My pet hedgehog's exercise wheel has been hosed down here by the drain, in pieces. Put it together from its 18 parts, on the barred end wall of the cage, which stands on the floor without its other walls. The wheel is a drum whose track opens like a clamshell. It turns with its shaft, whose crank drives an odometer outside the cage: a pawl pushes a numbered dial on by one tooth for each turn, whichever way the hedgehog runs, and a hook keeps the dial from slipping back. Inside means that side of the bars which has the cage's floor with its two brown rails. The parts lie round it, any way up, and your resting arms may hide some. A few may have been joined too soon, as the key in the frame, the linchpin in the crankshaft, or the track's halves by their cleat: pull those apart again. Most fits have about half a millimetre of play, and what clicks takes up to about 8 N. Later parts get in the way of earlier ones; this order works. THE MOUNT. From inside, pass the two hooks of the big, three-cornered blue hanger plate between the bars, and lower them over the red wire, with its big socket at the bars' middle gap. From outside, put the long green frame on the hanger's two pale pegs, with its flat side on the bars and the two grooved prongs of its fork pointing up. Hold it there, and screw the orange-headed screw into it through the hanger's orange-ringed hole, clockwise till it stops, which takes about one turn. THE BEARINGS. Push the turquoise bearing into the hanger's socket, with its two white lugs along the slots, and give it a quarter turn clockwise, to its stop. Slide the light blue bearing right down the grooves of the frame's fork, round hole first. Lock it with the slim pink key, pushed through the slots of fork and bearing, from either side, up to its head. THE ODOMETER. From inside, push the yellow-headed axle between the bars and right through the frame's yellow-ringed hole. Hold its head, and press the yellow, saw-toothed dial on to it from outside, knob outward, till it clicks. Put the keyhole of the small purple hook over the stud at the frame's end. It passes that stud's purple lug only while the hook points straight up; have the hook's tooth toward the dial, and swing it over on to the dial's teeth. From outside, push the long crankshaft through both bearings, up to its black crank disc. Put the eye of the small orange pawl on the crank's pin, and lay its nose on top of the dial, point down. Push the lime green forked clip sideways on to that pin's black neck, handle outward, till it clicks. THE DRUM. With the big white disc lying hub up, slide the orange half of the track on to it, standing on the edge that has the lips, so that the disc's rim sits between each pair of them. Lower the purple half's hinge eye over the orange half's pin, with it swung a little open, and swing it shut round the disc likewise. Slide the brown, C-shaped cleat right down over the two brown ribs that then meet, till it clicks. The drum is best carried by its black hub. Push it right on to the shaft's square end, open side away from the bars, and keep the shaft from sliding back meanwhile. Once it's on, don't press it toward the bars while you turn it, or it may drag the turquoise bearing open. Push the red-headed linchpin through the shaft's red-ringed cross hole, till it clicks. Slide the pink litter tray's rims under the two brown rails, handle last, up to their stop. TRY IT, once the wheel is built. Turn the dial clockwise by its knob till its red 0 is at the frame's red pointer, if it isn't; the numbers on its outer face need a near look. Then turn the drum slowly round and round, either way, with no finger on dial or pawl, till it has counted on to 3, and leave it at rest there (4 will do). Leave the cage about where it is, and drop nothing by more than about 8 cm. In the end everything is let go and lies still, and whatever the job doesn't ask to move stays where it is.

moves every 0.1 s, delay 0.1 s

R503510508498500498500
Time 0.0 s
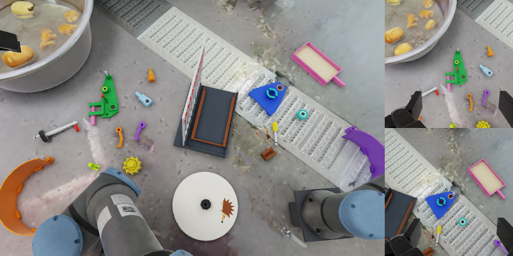C569 R623598348493586550599501512088 L408599329496586550600501506087

R511536526493498493500
R526572547486497488500
R543604555479495486500
R555619548477495488500
R556613531478494492500
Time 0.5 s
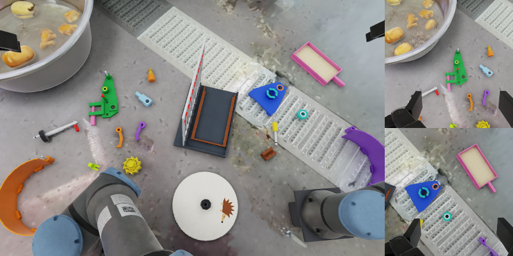C569 R636630366505595530598489519088 L408599329496586550600501506087

R542581515485496496500
R521539505492498498500
R505510501
hold
hold
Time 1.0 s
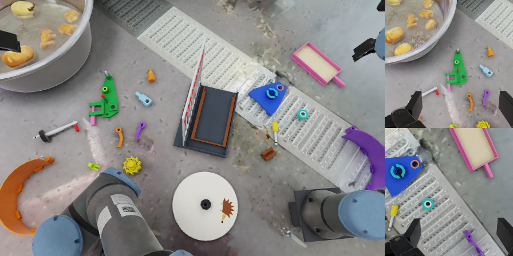C569 R646650370508598517596488524088 L408599329496586550600501506087

hold
R501502504
R505509512499497500500
R512519525498495500500
R520532536496492500500
R527545545495490500500
R534559549494488500500
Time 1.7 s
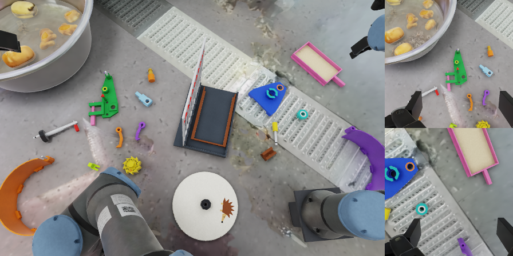C569 R652660381507599514594488532088 L408599329496586550600501506087

R540571550493486500500
R546583546493486501500
R550591540494486502500
R552596532494486503500
R550595523495487502500
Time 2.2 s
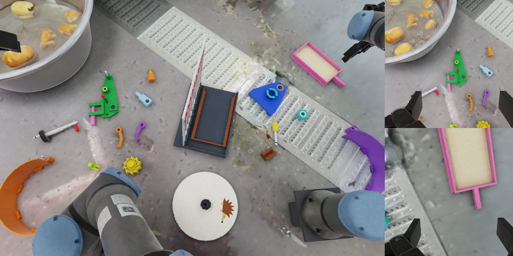C569 R672697401504600505585494552088 L408599329496586550600501506087

R545591514495488502500
R538581506497490502500
R529563502497492503500
R518539499499496502500
R508518499
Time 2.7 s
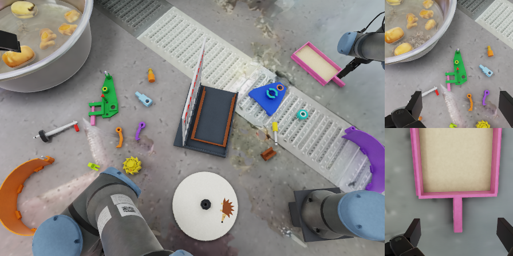C569 R688729405500600500576500565088 L408599329496586550600501506087

R502504499
hold
hold
hold
R500502499499500500460
R500504499499500500460
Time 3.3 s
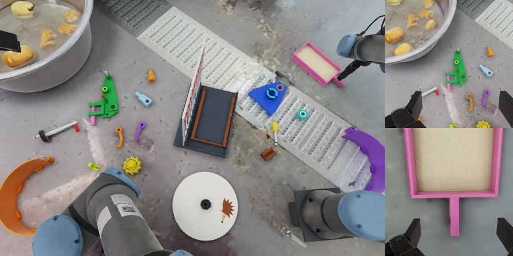C569 R688730405500600500576500564087 L408599329496586550600501506087

R500505500500499500460
R500504500500499500463
R499507500500500500478
R498511499499500500489
R498513500
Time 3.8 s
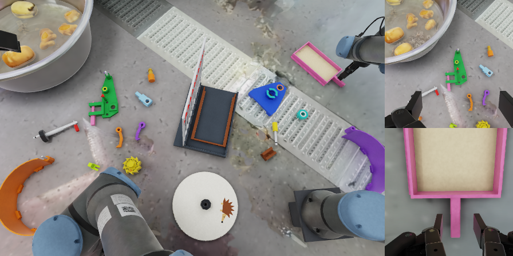C569 R688733405500600500576500565036 L408599329496586550600501506087

R498512500
R499511500
R499511500
R500512500
R500512500
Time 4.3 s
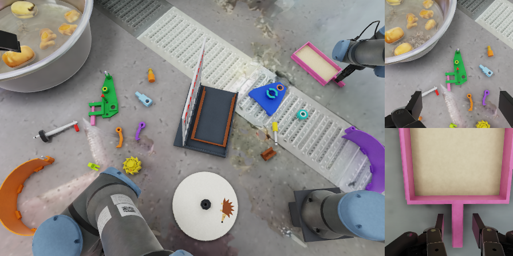C569 R688738405500600499576501565036 L408599329496586550600501506087

R500511500
R500510500
R500507500
R500504500
hold
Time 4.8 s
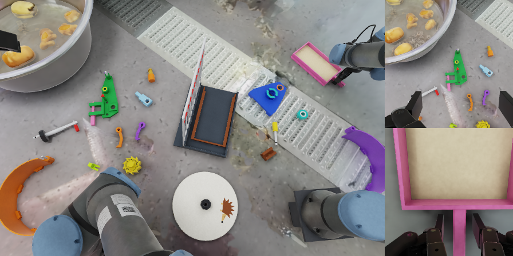C569 R688742404500600499576501565036 L408599329496586550600501506087

R500500501500500499464
R500500501500500499464
R500500501500500499464
R500500500500500500478
R500500500500500500485
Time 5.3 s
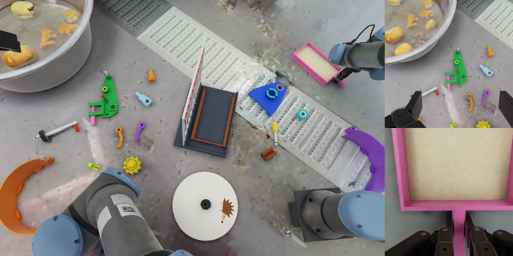C569 R688742405501600499576500565015 L408599329496586550600501506087

R500500500500500500485
R500500500500500500485
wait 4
R500495500
R500490500
R500485500
R500484500
R500484500
R500484500
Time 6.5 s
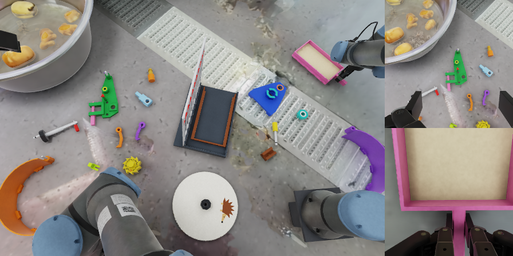C569 R688737405501600499576500565015 L408599329496586550600501506087

R500489500
R500494500
hold
hold
hold
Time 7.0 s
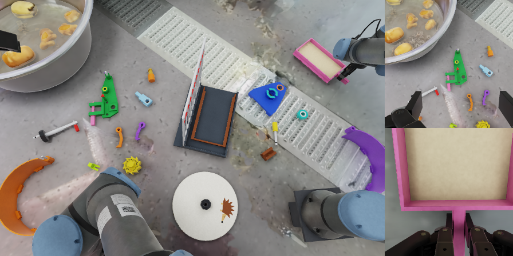C569 R688735405501600499576500565015 L408599329496586550600501506087

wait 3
R498500502500499500490
R493500507500495500490
R484500516500489500490
R473501524500483500490
R463502531500478500490
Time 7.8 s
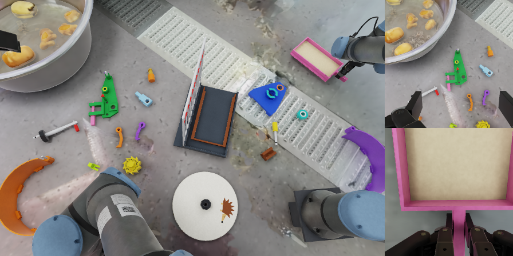C569 R683734409501600500568500573015 L408599329496586550600501506087

R454502536500473500490
R446502540500469500490
R438503542500465500490
R430502543500462500490
R423502542500460500490
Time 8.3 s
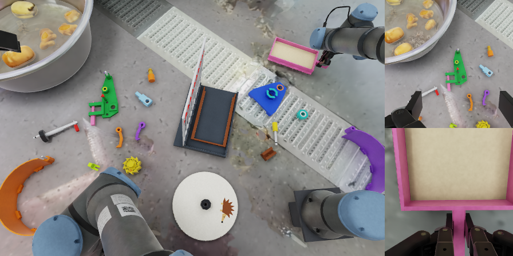C569 R658734426501600500526499597015 L408599329496586550600501506087

R416502540500458500490
R412502537500457500490
R407502534499456500490
R405502528499457500490
R404502523499457500490
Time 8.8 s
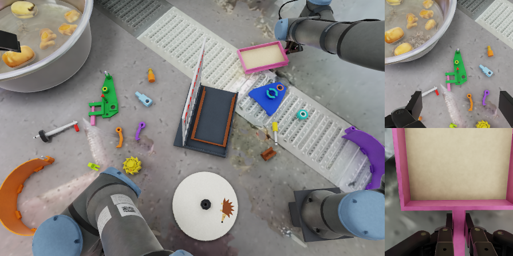C569 R618734442500600500460500592015 L408599329496586550600501506087

R405502517500458500490
R409502513500460500490
R413502508500463500490
R421502504500466500490
R428502500500469500490
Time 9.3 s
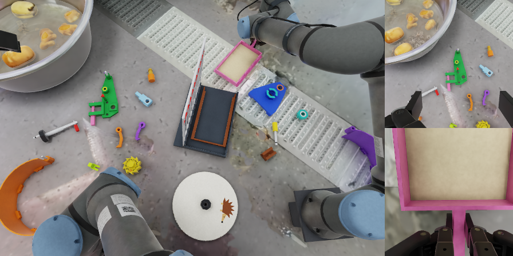C569 R578734447500600501415500552015 L408599329496586550600501506087

R438502498500474500490
R449502497500479500490
R462502497499484500490
R477502498499490500490
R490502499500496500490
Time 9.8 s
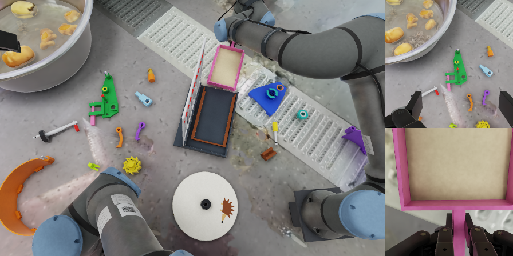C569 R557734446500600500403500523015 L408599329496586550600501506087

R497502499
R499502499
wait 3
R500503500
R500505500
R500508500
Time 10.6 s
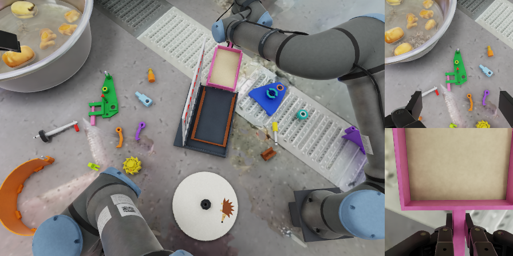C569 R556734446499600501403499523015 L408599329496586550600501506087

R500510498
R500510498
R500508498
R501508498
R501507498
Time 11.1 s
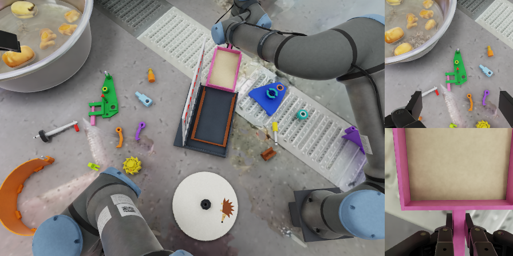C569 R556737446499600501403499523015 L408599329496586550600501506087

R500507498501500500490
R500507498
R500506495
R499502493
R498502491
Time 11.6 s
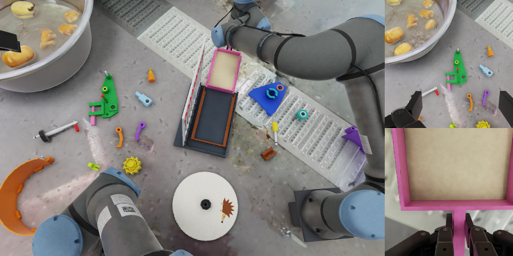C569 R556739444499600502403499523015 L408599329496586550600501506087

R498500492
R499500495
R499500495
R499500495
R499501494
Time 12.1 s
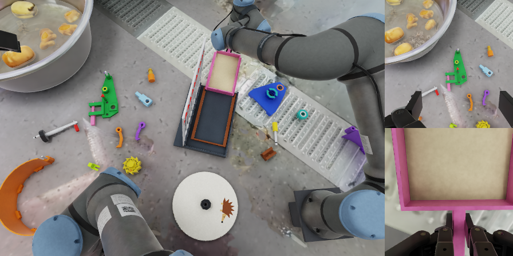C569 R555739442499600502403499523015 L408599329496586550600501506087

R499501495
R499501495
R499500495
R499500496
R499500497
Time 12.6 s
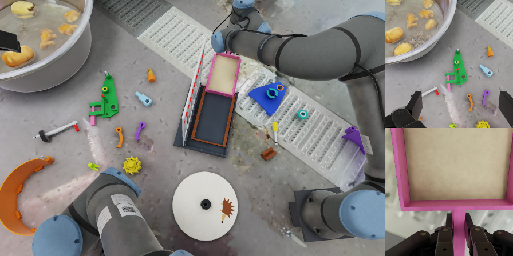C569 R555739440499600502403499523015 L408599329496586550600501506087

R499500497
R499500496
R499500497
R499500497
R499500497
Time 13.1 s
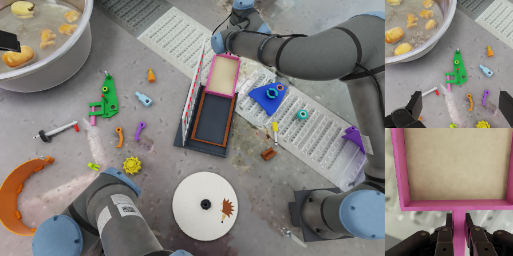C569 R554739438499600502403499523015 L408599329496586550600501506087

R499500497
R499501497
R500501497
R499501496
R499500497
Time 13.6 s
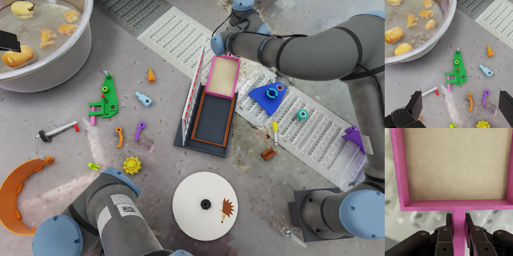C569 R554739437499600502403499523015 L408599329496586550600501506087

R499500497
hold
hold
hold
hold
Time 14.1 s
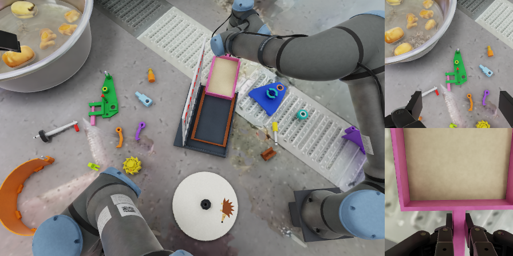C569 R554739436499600502403499523015 L408599329496586550600501506087

R499500494
R497500488
R496500485
R496500485
R496500485
R496500485
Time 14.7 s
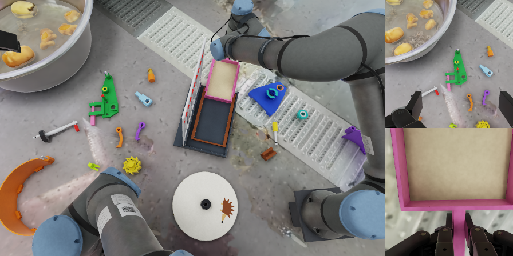C569 R553739431499600502403499523015 L408599329496586550600501506087

R496500485
R497500485
R497500485
R497500486
R496500485
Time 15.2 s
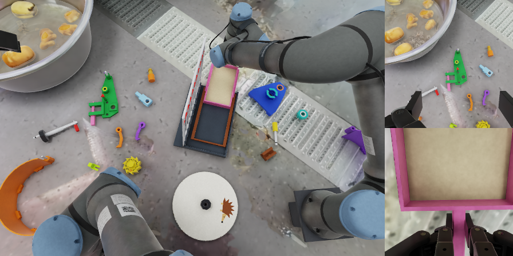C569 R551739424499600502403499523015 L408599329496586550600501506087

R496500486
R496500485
R496500485
R496500485
R497500485
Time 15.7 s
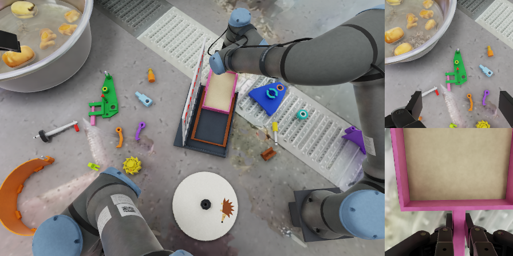C569 R549739417499600502403499523015 L408599329496586550600501506087

R497501485
R497501485
R496500486499500500514
R496500485499500500511
R496500484500500500511
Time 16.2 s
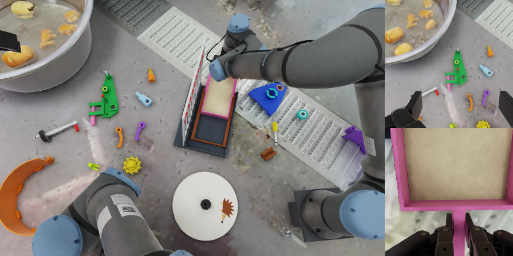C569 R548739411499600501403499523021 L408599329496586550600501506087

R497500488500500500505
R498500489
R497500488
R496500484
R497500489
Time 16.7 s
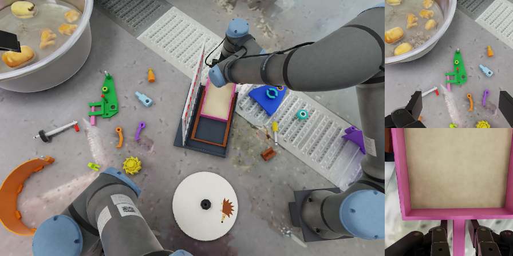C569 R546739405499600501403499523026 L408599329496586550600501506087

R497500489
R497501488
R496500483
R498500489
R497500489
